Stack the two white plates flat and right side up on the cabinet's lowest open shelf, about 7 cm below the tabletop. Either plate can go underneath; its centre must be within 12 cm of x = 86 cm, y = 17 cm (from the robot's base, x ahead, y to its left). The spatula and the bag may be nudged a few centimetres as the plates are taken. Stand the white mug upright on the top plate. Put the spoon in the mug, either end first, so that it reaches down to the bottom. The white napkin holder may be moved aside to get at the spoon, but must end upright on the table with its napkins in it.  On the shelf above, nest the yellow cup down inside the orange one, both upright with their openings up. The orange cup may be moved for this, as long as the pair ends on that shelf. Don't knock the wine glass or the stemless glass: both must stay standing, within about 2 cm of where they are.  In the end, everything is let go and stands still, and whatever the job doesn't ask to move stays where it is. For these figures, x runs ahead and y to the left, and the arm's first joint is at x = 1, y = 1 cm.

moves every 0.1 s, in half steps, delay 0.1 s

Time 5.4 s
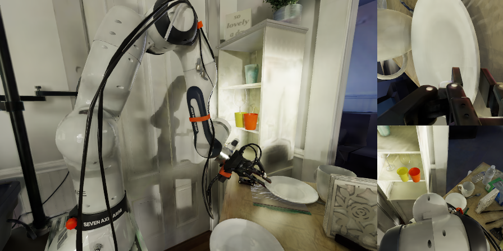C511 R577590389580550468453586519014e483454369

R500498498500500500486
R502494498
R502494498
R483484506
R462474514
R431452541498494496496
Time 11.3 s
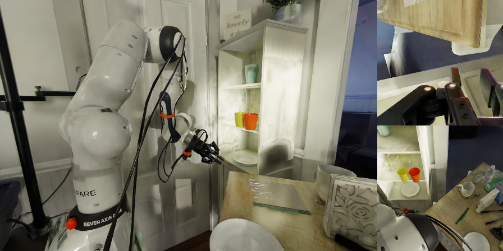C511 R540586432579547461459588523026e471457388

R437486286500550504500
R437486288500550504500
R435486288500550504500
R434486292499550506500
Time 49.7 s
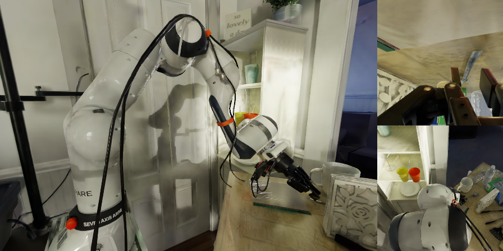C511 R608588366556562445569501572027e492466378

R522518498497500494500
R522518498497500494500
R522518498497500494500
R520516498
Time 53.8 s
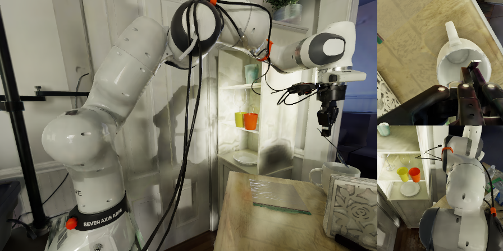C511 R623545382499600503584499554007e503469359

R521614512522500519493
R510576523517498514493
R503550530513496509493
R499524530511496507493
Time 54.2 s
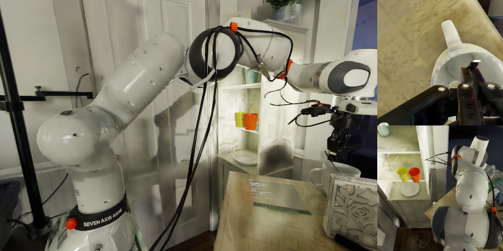C511 R626562379493599509585501552007e511480356

R495508528510494505493
R495500526510496505493
R493496523510496505493
R493498523510496505493
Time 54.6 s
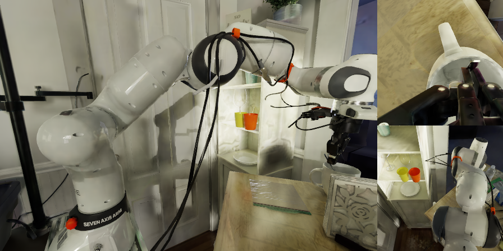C511 R627564380493599509585501552007e512483357

R491498523510496505493
R490500519508496505493
R491500511506496505493
R493500505
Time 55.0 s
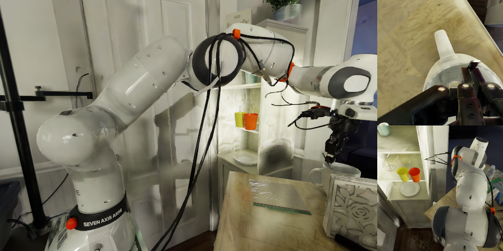C511 R626564383492599513584500554007e513483356

hold
hold
hold
hold
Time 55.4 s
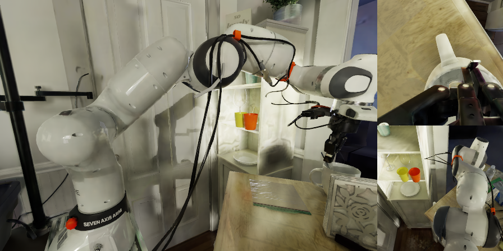C511 R626564383491599514584500554007e513484356

hold
R500500500498500500523
R500500500498500500523
R500500500498500500523
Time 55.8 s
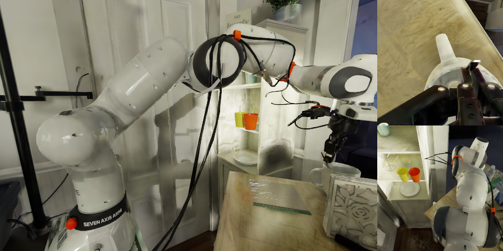C511 R626564383491599514584500554012e513484356

R500500500498500500513
R498476500498500500507
R498450500
R485432506487496489506
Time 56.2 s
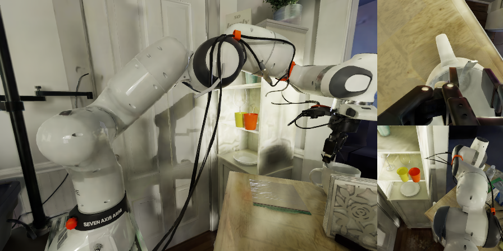C511 R626563383491599514584500554032e512483357

R473426511476490477500
R450444517462484466506
R428464518450480456500
R412488516445480452505
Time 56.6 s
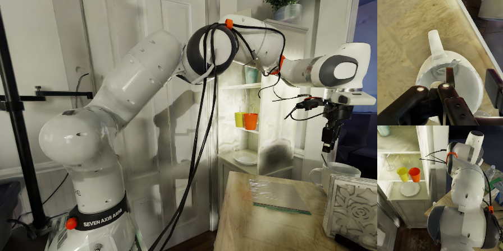C511 R627553387502600504580496560038e507475360

R397510507445480452500
R390554490447480454500
R398586479448478456500
R418594479453476455500
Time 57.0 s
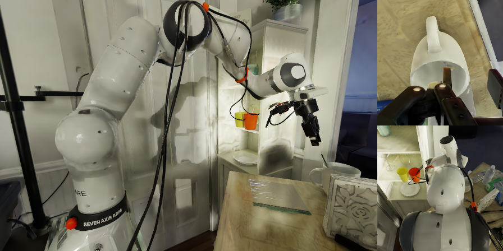C511 R619554392531591474571496571041e492461370

R435584487457474453500
R446562496466478460500
R456546501475480467500
R471526505488486481500
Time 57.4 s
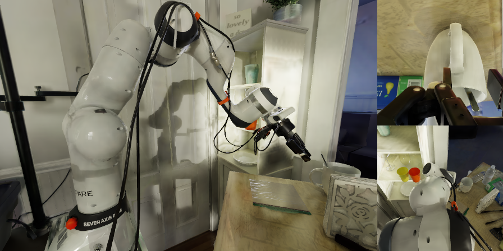C511 R613565390551576459563500578041e486459376

R482512502497490488500
R490502501503494494500
R492498499502494496500
R490500501504494496500
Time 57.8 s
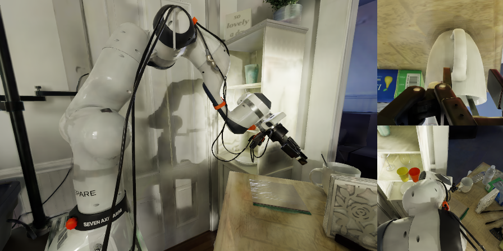C511 R612567390556571457561500579041e484459380

R489502505504494496500
R486502502
R486502502
R488498501
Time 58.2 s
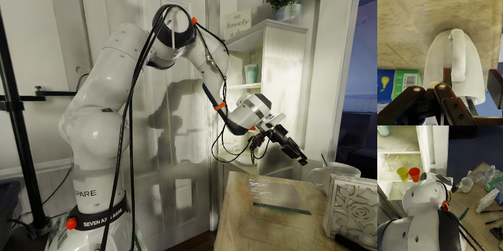C511 R611568390558570459559498581041e483459380

R492494501
R496492500
R500494498
hold
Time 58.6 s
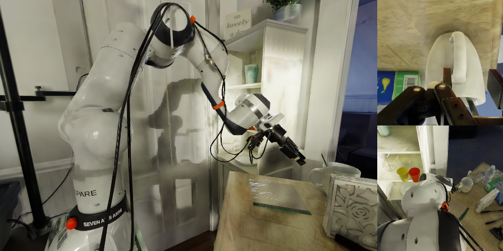C511 R610567391558571460559498581041e482458379

hold
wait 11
R515518492498502502500
R524534485
R526532485
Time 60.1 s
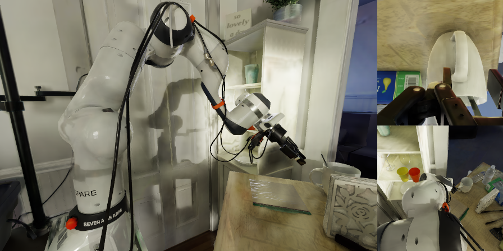C511 R610568390558571459559498581041e483458379

R532536487498502502500
R533534494
R532532498
R530530501
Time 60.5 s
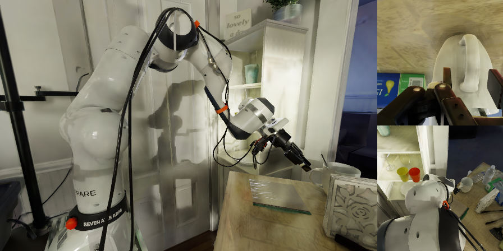C511 R613572386557570457560500580041e486462381

R526524503502502502500
R524520505
R521518506
R519520506
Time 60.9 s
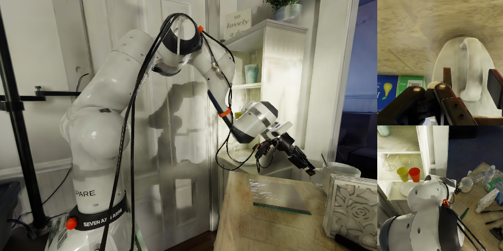C511 R616576384557570456561501580041e489465382

R520520504
R517520506
R513516507
R511512511
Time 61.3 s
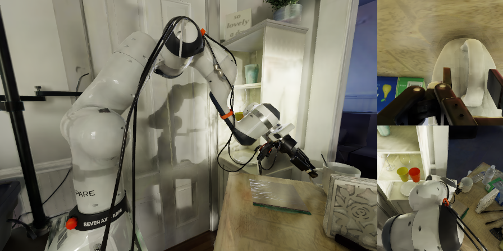C511 R617577383557569455561501579041e490466382

R509508513
R507506513
R507506513
R507506513
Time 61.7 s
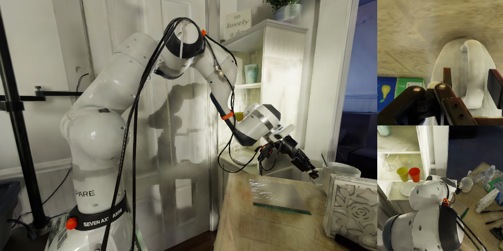C511 R618578383556570456561501579041e490467382

R505506511
R505504507
R502504502
hold
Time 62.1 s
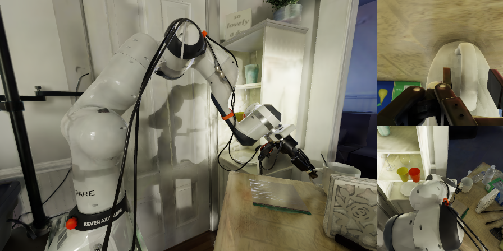C511 R618578384556571457561500579041e491467382

hold
hold
hold
hold
R500498500500500500460
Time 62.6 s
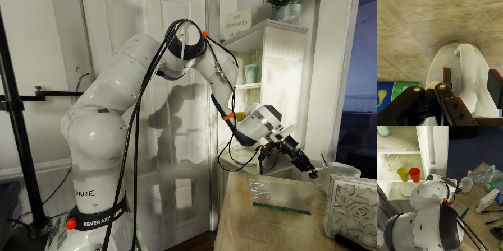C511 R619579384556571457561500579041e491468382

R500498500500500500460
R500498500500500500461
R498498500500500500471
R498500500500500500480
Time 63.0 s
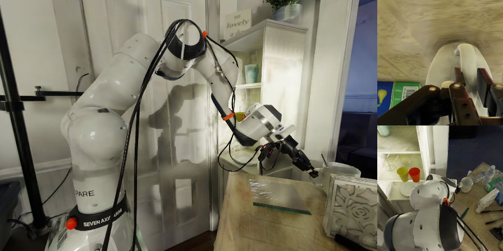C511 R619579384556571457561500579018e491468382

R498500500500500500484
R498500500500500500484
R498500500500500500484
R489480507
R478460516
R439456542500492500490
R400452565498486500490
